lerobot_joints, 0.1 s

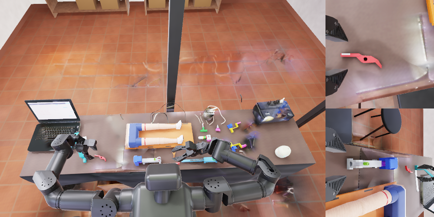R joints -57 -86 76 -138 -51 19 38, 295 -93 136, 0 76 -65, 100 0 0, 46. L joints -125 86 -141 -85 10 -15 -73, 357 495 55, -3 -17 -98, -98 18 0, 54. Camera -82 -1 1339, 53 -2 -84, -4 -100 0
{"right_j1.pos": -57.0, "right_j2.pos": -86.2, "right_j3.pos": 75.9, "right_j4.pos": -137.9, "right_j5.pos": -50.6, "right_j6.pos": 18.7, "right_j7.pos": 37.6, "right_grip.pos": 43, "left_j1.pos": -124.9, "left_j2.pos": 86.1, "left_j3.pos": -140.7, "left_j4.pos": -84.6, "left_j5.pos": 9.8, "left_j6.pos": -14.7, "left_j7.pos": -73.1, "left_grip.pos": 50}

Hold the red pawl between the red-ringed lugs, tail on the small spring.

{"right_j1.pos": -57.0, "right_j2.pos": -86.2, "right_j3.pos": 75.9, "right_j4.pos": -137.9, "right_j5.pos": -50.6, "right_j6.pos": 18.7, "right_j7.pos": 37.6, "right_grip.pos": 44, "left_j1.pos": -124.5, "left_j2.pos": 85.7, "left_j3.pos": -141.2, "left_j4.pos": -84.4, "left_j5.pos": 10.0, "left_j6.pos": -14.7, "left_j7.pos": -72.2, "left_grip.pos": 19}
